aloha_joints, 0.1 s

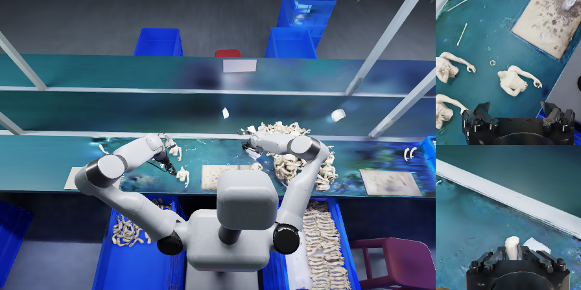R joints -128 -68 60 83 134 -22 6, 624 -130 23, 37 19 -91, 45 -89 0, 22. L joints 86 53 -30 -110 -88 26 37, 402 294 142, 6 -17 -98, -85 -53 4, 87. Camera -167 40 1332, 52 0 -85, 2 -100 1
[1.499, 0.923, -0.529, -1.922, -1.528, 0.446, 0.637, 0.99, -2.243, -1.184, 1.043, 1.455, 2.335, -0.385, 0.104, 0.25]

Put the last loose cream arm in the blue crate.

[1.499, 0.923, -0.529, -1.922, -1.528, 0.446, 0.637, 1.00, -2.190, -1.166, 1.042, 1.492, 2.342, -0.410, 0.107, 0.00]
